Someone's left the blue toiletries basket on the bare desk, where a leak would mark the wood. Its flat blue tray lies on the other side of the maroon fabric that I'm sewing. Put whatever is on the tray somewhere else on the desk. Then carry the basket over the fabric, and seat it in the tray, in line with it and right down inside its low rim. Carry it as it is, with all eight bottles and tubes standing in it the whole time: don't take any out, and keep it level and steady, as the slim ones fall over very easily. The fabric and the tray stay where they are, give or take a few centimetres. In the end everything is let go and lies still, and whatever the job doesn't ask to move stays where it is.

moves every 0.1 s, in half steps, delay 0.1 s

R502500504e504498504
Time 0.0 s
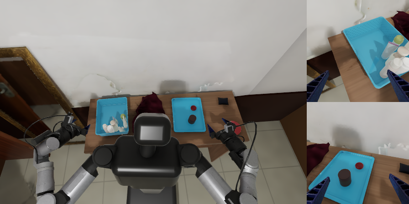C561 R598762365466527590593495536104e591716248 L387765367530558576593498465104e389724253

R505500518498502502500e515494511
R510502536496504502500e527488525
R513502553494506504500e540480540
R513506567492508506500e549476554
R512514580490510506500e553472567
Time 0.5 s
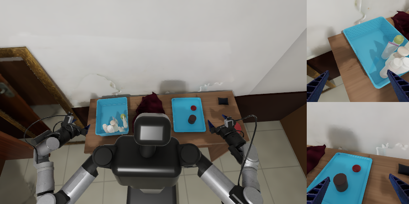C561 R600763374469529591594499533104e597713255 L387765367530558576593498465104e389724253

R508522588486510507500e556470583
R501532592482510505500e553470596
R493540594480512505500e547472606
R483552593478514503500e540474616
R476564587476514501500e530478625
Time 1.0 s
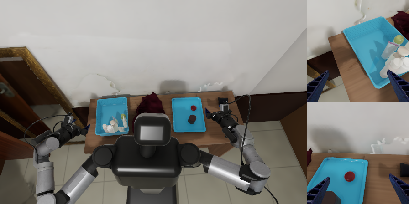C561 R600771398477540589597509521104e610706279 L387765367530558576593498465104e389724253

R468574576474512499500e518484627
R461580562472512497500e506488626
R456580550472512495500e494488624
R454578536472510491500e486494617
R455576520473510489500e479500605
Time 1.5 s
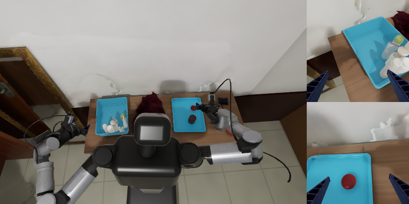C561 R591790415489561578599510507104e613703310 L387765367530558576593498465104e389724253

R459566512477508489500e475502593
R464558504479506489500e474504579
R472546497484506491500e475506563
R478534497488504493500e480506545
R488520497494502494500e487504527
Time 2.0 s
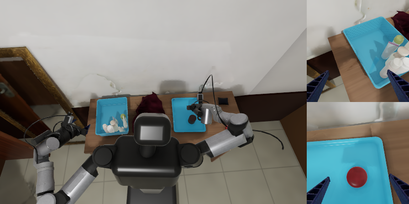C561 R582805417500575566600502499104e607703331 L387765367530558576593498465104e389724253

R496506500e494502510
hold
hold
hold
hold
R500508502500500500468
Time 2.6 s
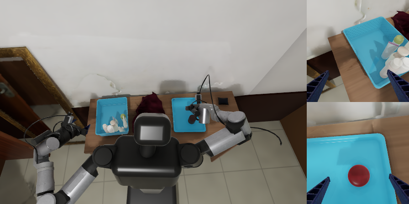C561 R581807416501576564600500498104e606704334 L387765367530558576593498465104e389724253

R500514502500500500468
R500516502498500502481
R500514504
R502512504
R502512502
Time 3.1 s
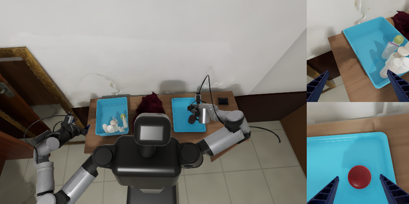C561 R581810417501577564600500499072e605705336 L387765367530558576593498465104e389724253

R500510502
R500510502
R500508502
R500508502
R500508502
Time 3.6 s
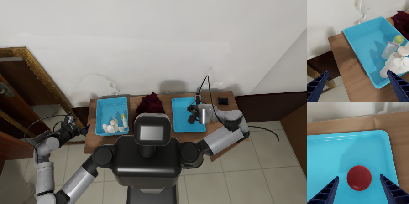C561 R581812418501577564600500498072e604706337 L387765367530558576593498465104e389724253

R500508500
R500506502
R500506502
R500506502
R500508500
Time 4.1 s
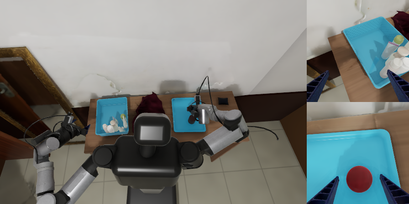C561 R581814418501577564600500498072e604707338 L387765367530558576593498465104e389724253

R500508502
R500508502
R500506502
R500504500
hold
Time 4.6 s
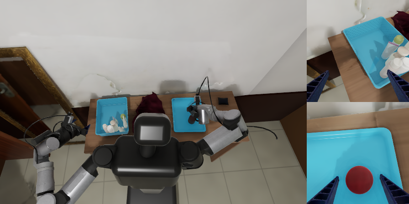C561 R581815418501577564600500498072e604709339 L387765367530558576593498465104e389724253

hold
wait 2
R500500500500502500460
R500500500500500500460
R500502500500500500460
R502502500500500500460
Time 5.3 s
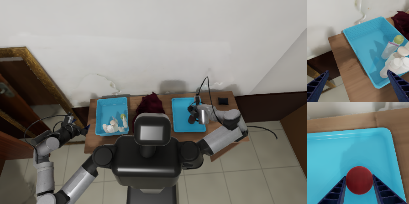C561 R581815418501577564600500498046e604709339 L387765367530558576593498465104e389724253

R502502500500500500460
R502500498500500500460
R502500498
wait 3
R500490500
R500478500
R504470504
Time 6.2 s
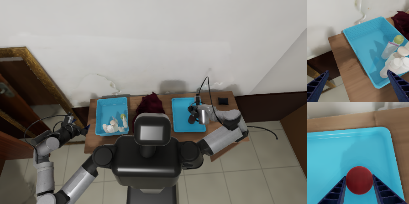C561 R581815418501577564600500498046e604708338 L387765367530558576593498465104e389724253

R510472506
R518482505
R524492505
R530496505
R530496505
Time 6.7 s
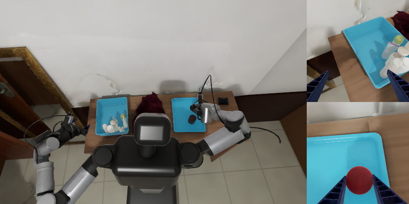C561 R585811418501577564600501498046e605705335 L387765367530558576593498465104e389724253

R530494507
R530496507
R530496507
R530496505
R530496507
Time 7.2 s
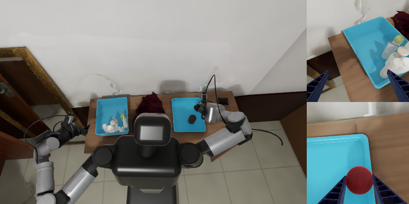C561 R593811418501577564600501498046e606705333 L387765367530558576593498465104e389724253

R530496507
R530496507
R530496507
R528496507
R526496507
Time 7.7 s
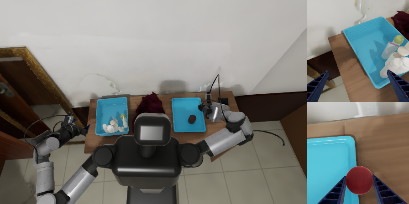C561 R600811419501577564600501498046e606704333 L387765367530558576593498465104e389724253

R524498505
R524498505
R518498505
R514498507
R514500505
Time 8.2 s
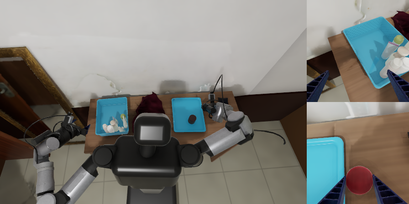C561 R606811419501577564600501498046e606703333 L387765367530558576593498465104e389724253

R516500505
R512498505
R508500506
R508502506
R508504504
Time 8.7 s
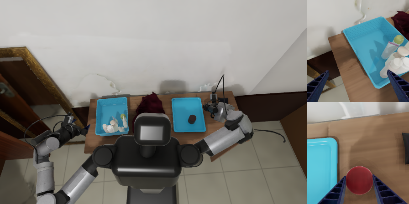C561 R610812420501577564600501498046e605704334 L387765367530558576593498465104e389724253

R506502504
R506502504
R504500506
R502502504
R500504502
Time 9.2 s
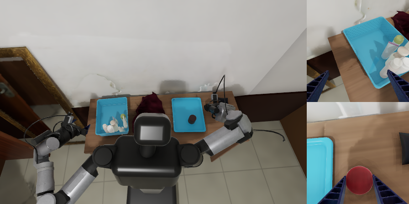C561 R612813420501577564600501498046e605705335 L387765367530558576593498465104e389724253

R500504504
R502502506
R500504504
R498504504
R500504504
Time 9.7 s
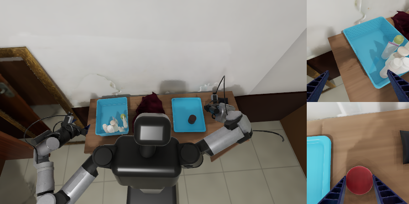C561 R612815420501577564600501498046e606706335 L387765367530558576593498465104e389724253

R502502504
R500502504
R498502504
R498504504
R498502504
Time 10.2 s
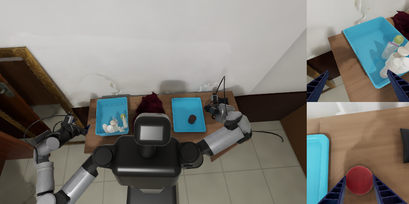C561 R612816420501577564600501498046e606707335 L387765367530558576593498465104e389724253

hold
hold
hold
hold
R500500502500500500514
R500500502500500500514
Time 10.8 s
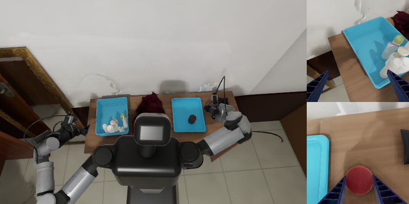C561 R612816420501577564600501498046e606708335 L387765367530558576593498465104e389724253

R500500500500500500512
hold
hold
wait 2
R500486500
R500474500
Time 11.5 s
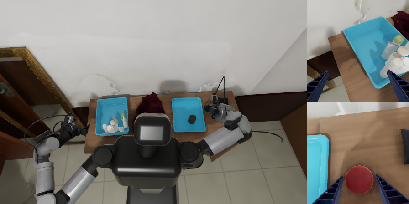C561 R612816420501577564600500498058e606707335 L387765367530558576593498465104e389724253

R498470502
R500472500
R498470500
R500470500
R498470502
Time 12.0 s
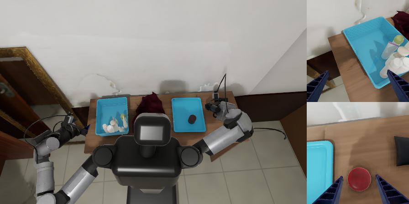C561 R613809420501577564600500498058e604700335 L387765367530558576593498465104e389724253

R498472500
R498472500
R500472500
R500470500
R500470500
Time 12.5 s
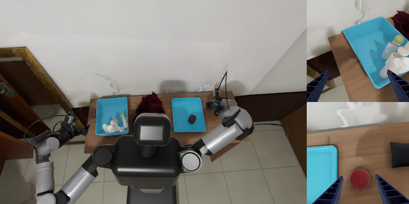C561 R612801420501577564600501498058e600693336 L387765367530558576593498465104e389724253

R500470500
R500470500
R500470500
R500472500
R502478500
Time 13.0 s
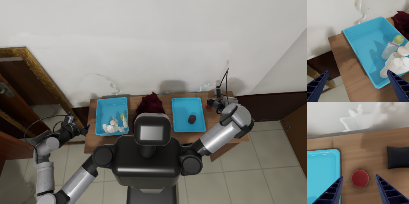C561 R612794420501577564600501498058e596687336 L387765367530558576593498465104e389724253

R502484500
R500492500
hold
hold
hold
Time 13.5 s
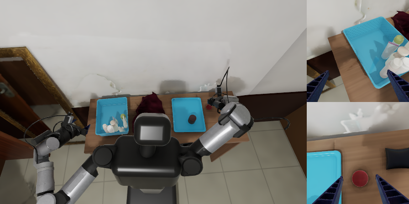C561 R612791420501577564600500498058e594685336 L387765367530558576593498465104e389724253

R496498502500502500500e496498502
R484498507500508502500e494494502
R464498510500514504500e492492502
R444498505498518508500e490488500
R429502491494520508500e486486501
R421508472486524509500e486484499
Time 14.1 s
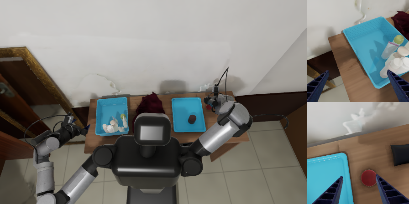C561 R605791421506578563599504485058e592683337 L387765367530558576593498465104e389724253

R407516448478522509500e484484499
R402520425472518509500e484482501
R403520407466512508500e484482499
R413516398464508506500e486484499
R425510404468504504500e488486499
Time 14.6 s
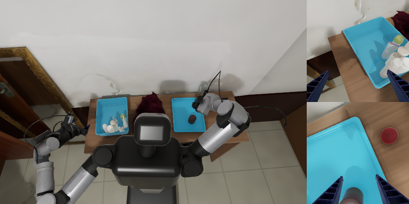C561 R583796403510591540594505466058e588679337 L387765367530558576593498465104e389724253

R444504419474500501500e490490498
R465500450484500501500e494494498
R485500483e498498500
R496500498
hold
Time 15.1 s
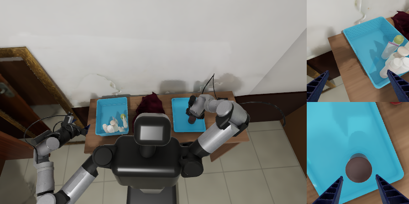C561 R573797389510596525593500464058e586677336 L387765367530558576593498465104e389724253

hold
hold
R500510500500498498521
R500520502500498498521
R500524500500500500512
R502522502
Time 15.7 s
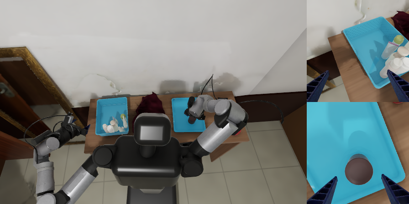C561 R573799389510596526593500464078e585677338 L387765367530558576593498465104e389724253

R502518502
R502516502
R500516502
R500514502
R500512502
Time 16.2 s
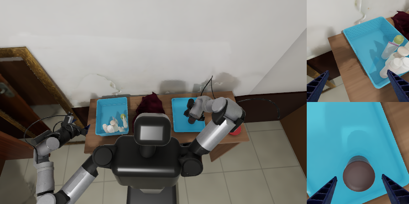C561 R574804389510596525593500464079e584679342 L387765367530558576593498465104e389724253

R500510502
R500510502
R500510502
R500508502
R500506502
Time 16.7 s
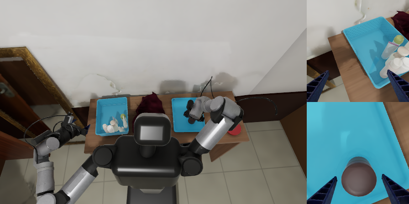C561 R574806389510596525593500464079e583680344 L387765367530558576593498465104e389724253

R500506502
R500506502
R500506502
R500506504
R500504502
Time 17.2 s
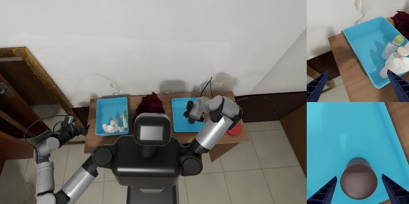C561 R574808389510596525593500464079e582681345 L387765367530558576593498465104e389724253

R500504502
R498506502
R500508502
R500506502
R500506502
